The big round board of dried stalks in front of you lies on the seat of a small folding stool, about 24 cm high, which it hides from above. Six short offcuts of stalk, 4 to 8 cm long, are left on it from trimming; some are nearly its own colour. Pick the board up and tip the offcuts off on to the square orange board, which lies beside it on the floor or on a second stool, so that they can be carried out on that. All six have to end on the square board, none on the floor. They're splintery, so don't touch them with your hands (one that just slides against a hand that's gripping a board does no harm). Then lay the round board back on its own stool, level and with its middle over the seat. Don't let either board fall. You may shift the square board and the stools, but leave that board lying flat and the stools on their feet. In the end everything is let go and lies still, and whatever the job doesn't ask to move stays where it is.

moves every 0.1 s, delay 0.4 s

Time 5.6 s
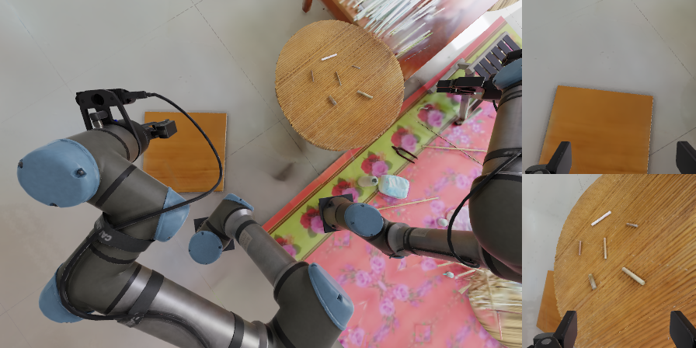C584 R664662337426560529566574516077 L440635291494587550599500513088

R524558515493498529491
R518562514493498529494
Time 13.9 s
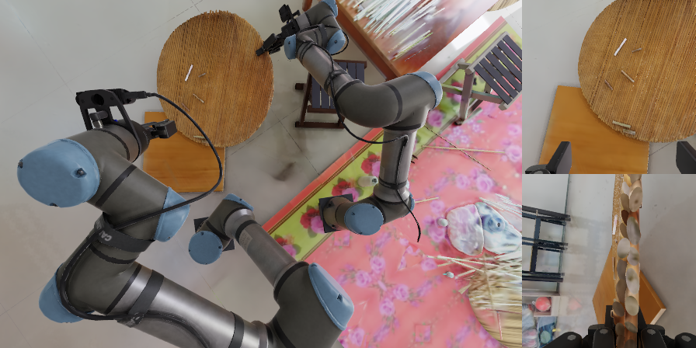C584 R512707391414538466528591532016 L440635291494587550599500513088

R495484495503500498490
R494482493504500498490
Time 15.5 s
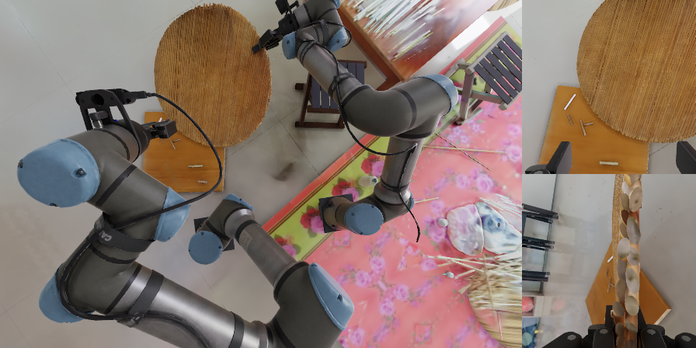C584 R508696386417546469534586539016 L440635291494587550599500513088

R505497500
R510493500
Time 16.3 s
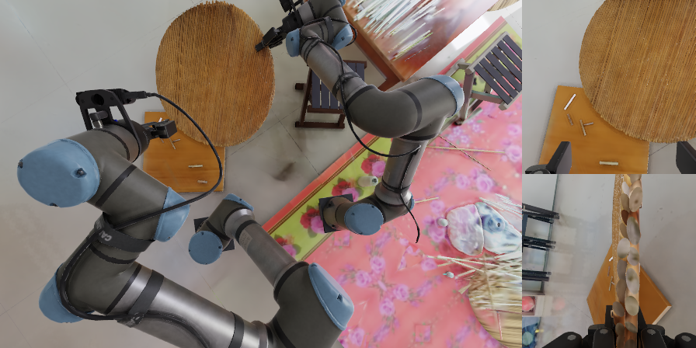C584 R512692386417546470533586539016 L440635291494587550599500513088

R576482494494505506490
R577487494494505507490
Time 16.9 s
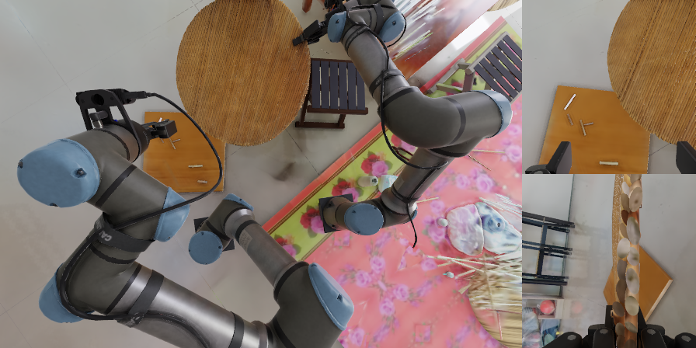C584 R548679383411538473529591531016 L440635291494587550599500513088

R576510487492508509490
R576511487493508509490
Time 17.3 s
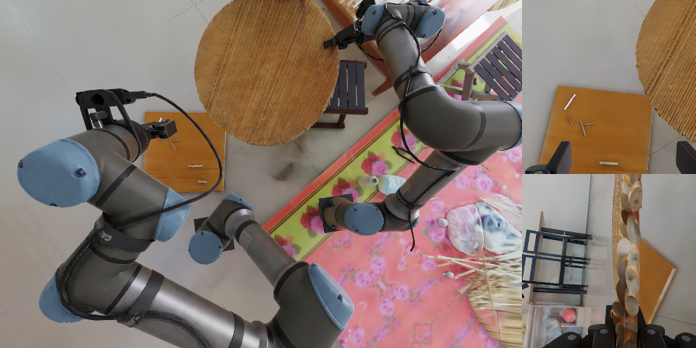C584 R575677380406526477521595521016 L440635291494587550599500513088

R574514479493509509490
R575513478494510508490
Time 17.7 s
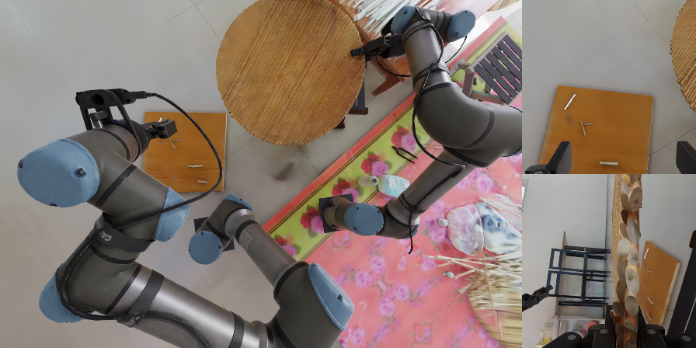C584 R603680375402513486512599511016 L440635291494587550599500513088

R569514472497511507490
R569515472497511506490
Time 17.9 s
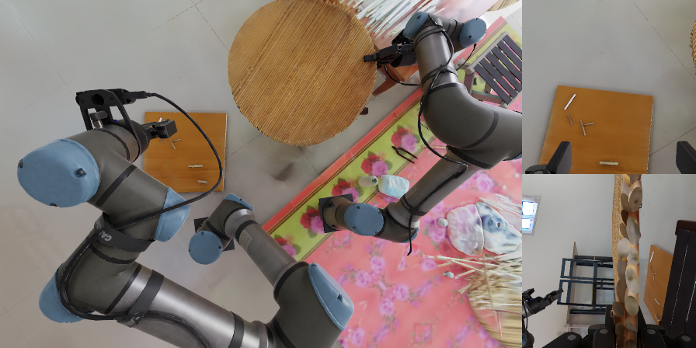C584 R616682371401507492507600506016 L440635291494587550599500513088

R561527473498511505490
R555538474498511503490
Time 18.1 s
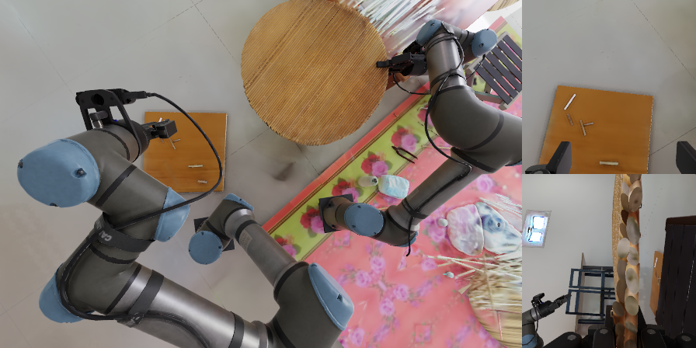C584 R629684367400503499503600504016 L440635291494587550599500513088

R535546481499507502490
R521546488499504501490
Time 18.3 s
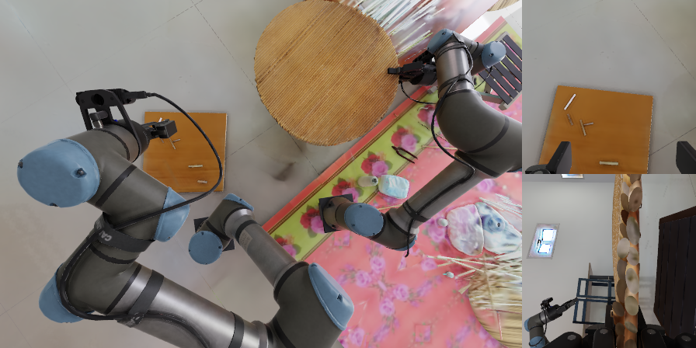C584 R642686362400499506499600502016 L440635291494587550599500513088

R506536495
R503526496
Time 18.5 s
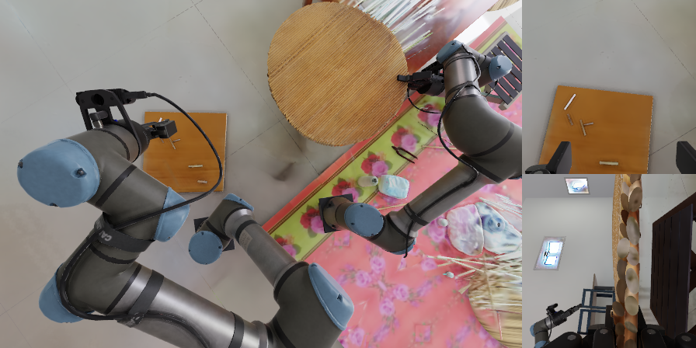C584 R653690358401496513496600501016 L440635291494587550599500513088

R500512498
R500507498
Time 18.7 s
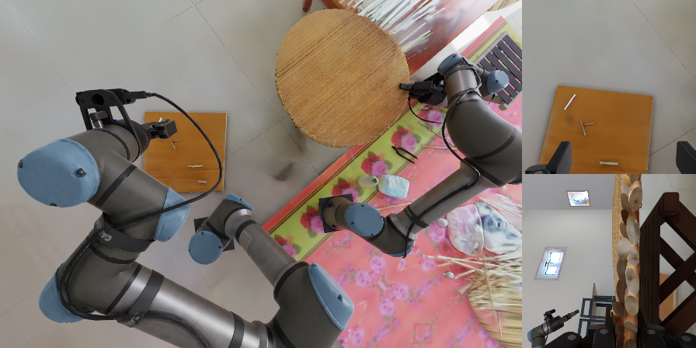C584 R659698355402495518496600501016 L440635291494587550599500513088

R500502498
R500502498
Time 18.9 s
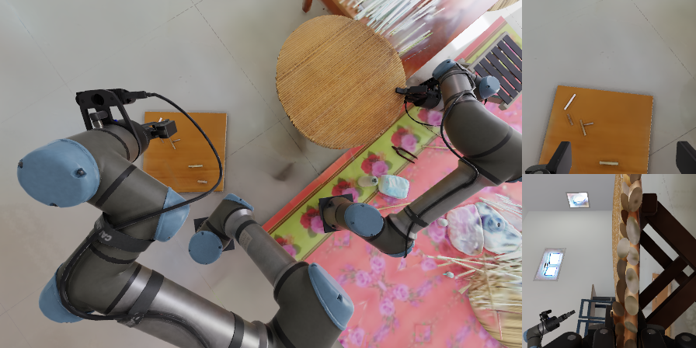C584 R660704354402495519496600501016 L440635291494587550599500513088

R500502498
hold
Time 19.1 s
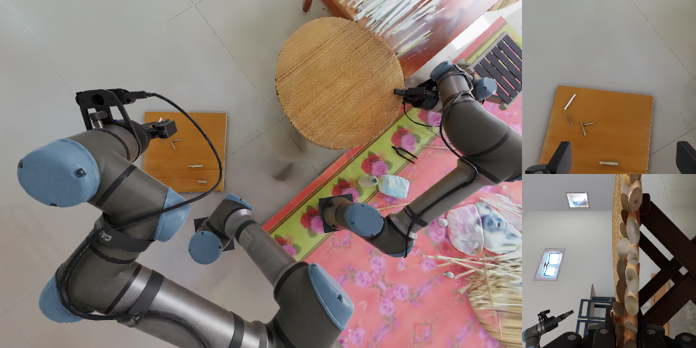C584 R660706354402495519496600501016 L440635291494587550599500513088

hold
hold
hold
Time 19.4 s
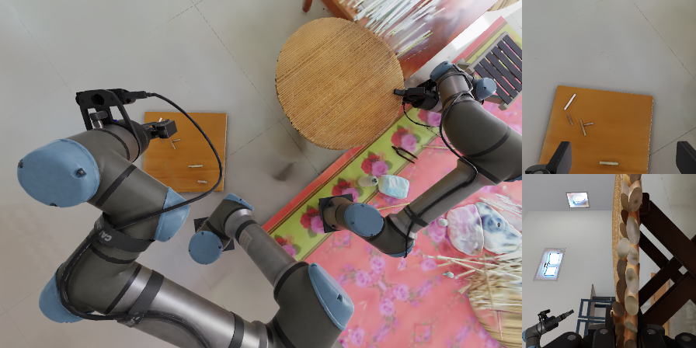C584 R660707354402495519495600501016 L440635291494587550599500513088

R500500500500500500522
R500500500500500500522
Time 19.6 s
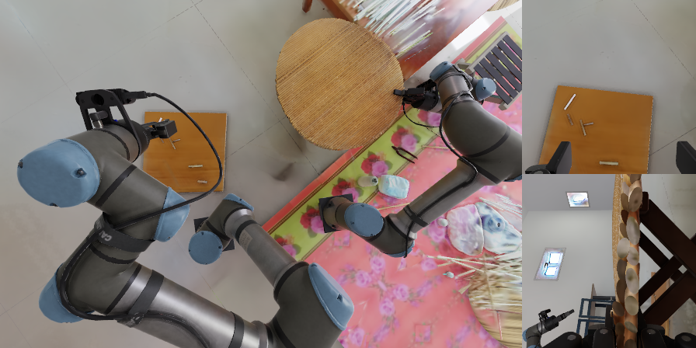C584 R660707354402495519495600501016 L440635291494587550599500513088

R500500500500500500522
R500500500500500500513
hold
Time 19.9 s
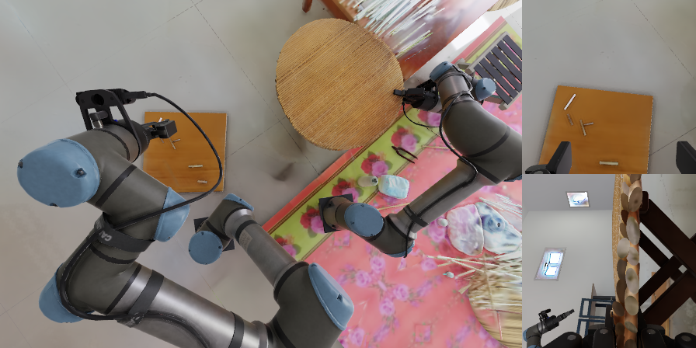C584 R660707354402495518495600501016 L440635291494587550599500513088

hold
hold
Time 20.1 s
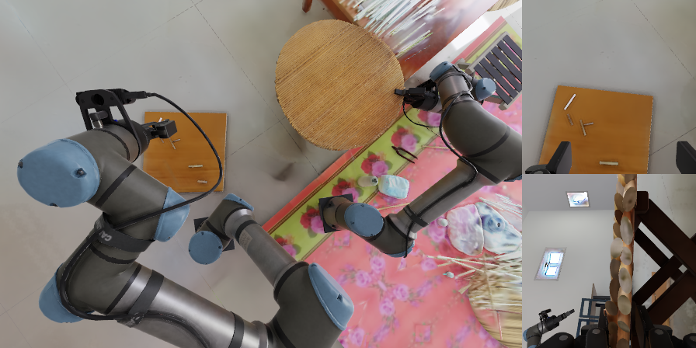C584 R660707354402495518495600501031 L440635291494587550599500513088

hold
hold
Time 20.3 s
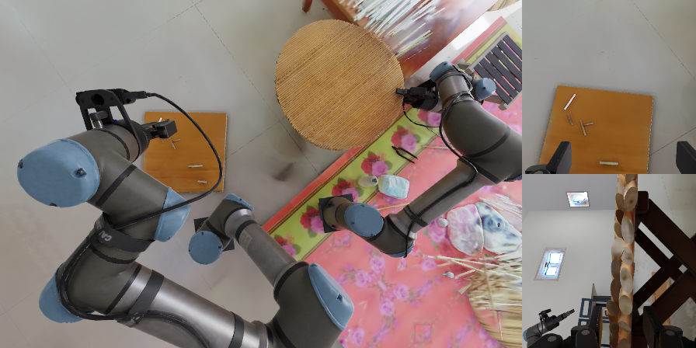C584 R660707354402495518495600501038 L440635291494587550599500513088

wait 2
R506500499500500500524
R513500498500500500524
R530500494500500500533
R541500492500500500521
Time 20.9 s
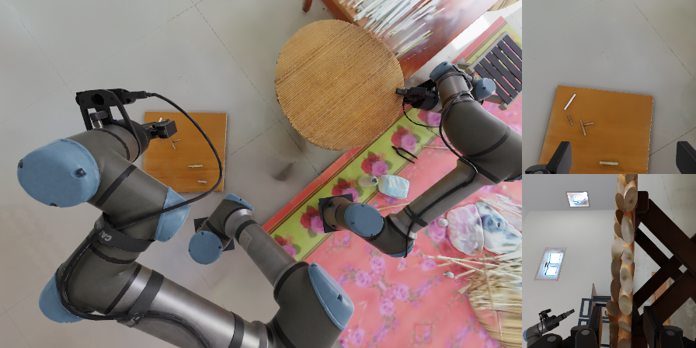C584 R660707354402495518495600501038 L440635291494587550599500513088

R550501490500500500521
R550501490500500500512
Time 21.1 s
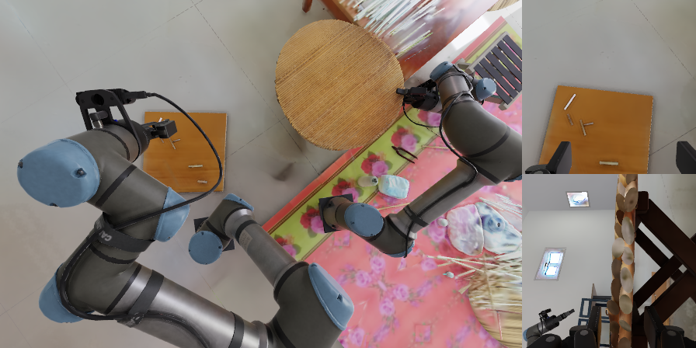C584 R661707353402495518495600501046 L440635291494587550599500513088

R538501492500500500515
R527500495
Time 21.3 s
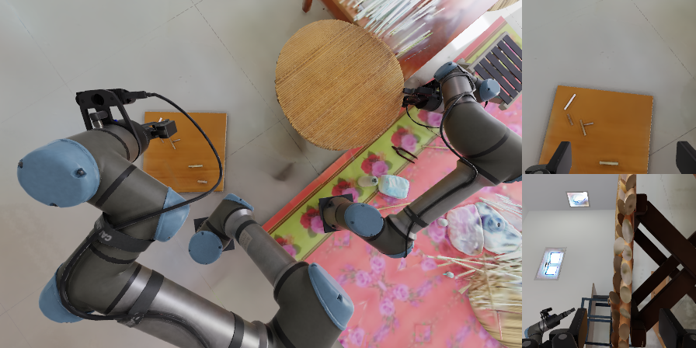C584 R667707352402495518495600501068 L440635291494587550599500513088

R511500498
R505501499
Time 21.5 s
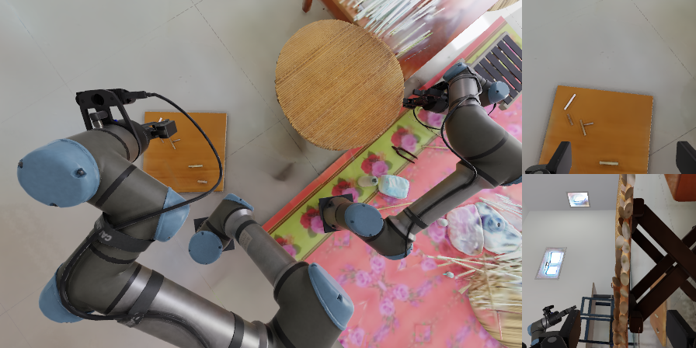C584 R676707351402495518495600501079 L440635291494587550599500513088

hold
hold
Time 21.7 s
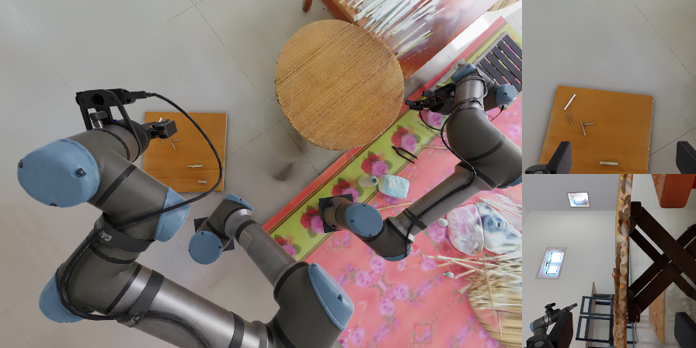C584 R683707349402495518495600501086 L440635291494587550599500513088

hold
hold
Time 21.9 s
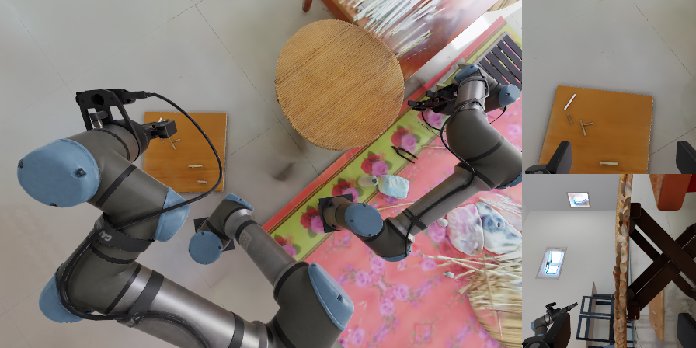C584 R685707349402495518495600501088 L440635291494587550599500513088

hold
hold
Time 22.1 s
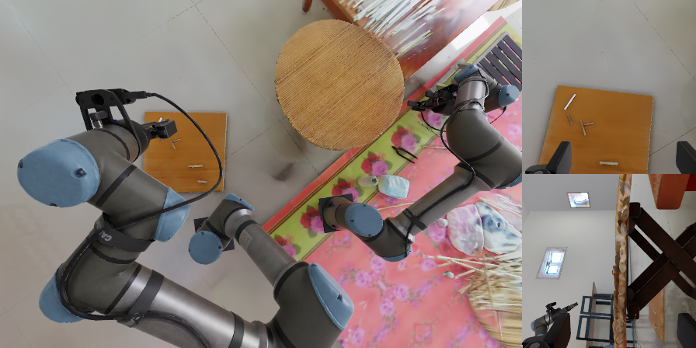C584 R685707349402495518495600501088 L440635291494587550599500513088

hold
hold
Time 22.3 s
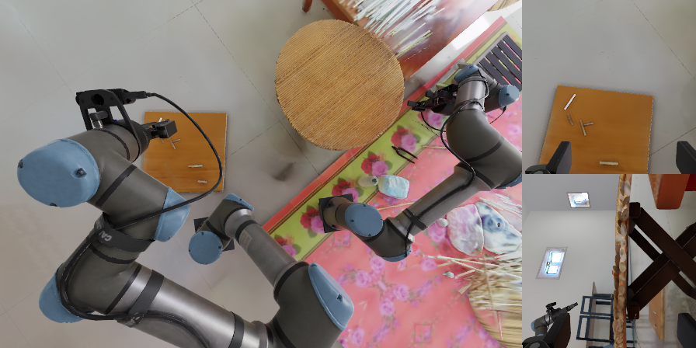C584 R685707349402495518495600501088 L440635291494587550599500513088

hold
hold
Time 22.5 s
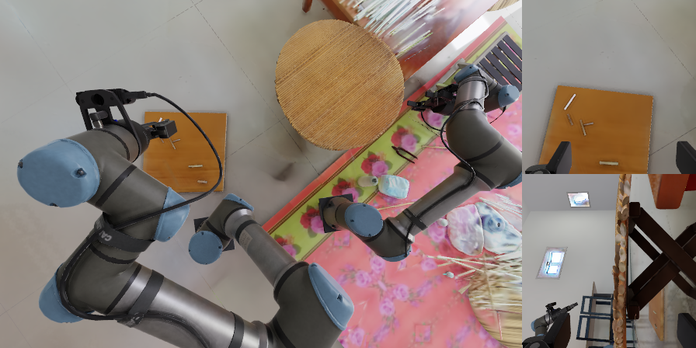C584 R685707349402495518495600501088 L440635291494587550599500513088

hold
hold
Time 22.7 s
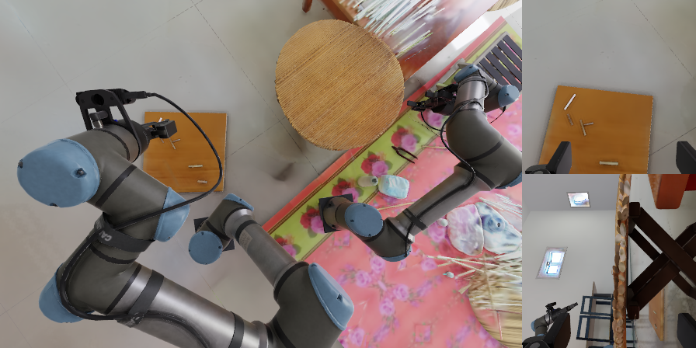C584 R685707349402495518495600501088 L440635291494587550599500513088

hold
hold
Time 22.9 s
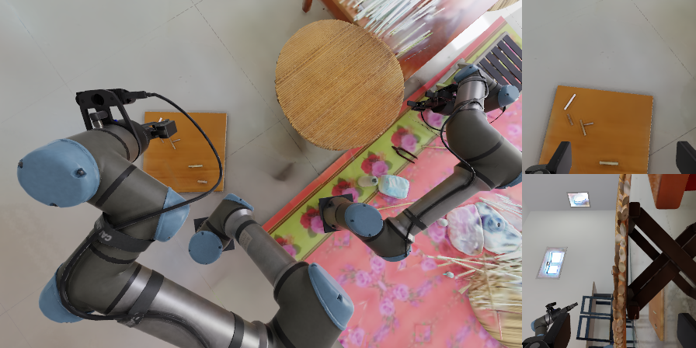C584 R685707349402495518495600501088 L440635291494587550599500513088

done
